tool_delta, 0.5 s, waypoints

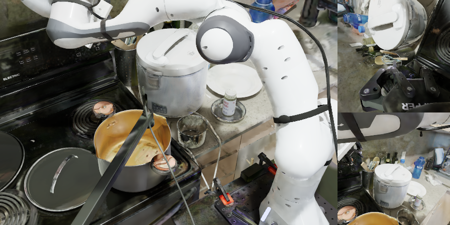R -206 635 1064, 43 72 55, -50 69 -53, 50. Camera 928, 0 68 74, 100 1 0

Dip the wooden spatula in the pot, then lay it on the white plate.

R501501550499499501499
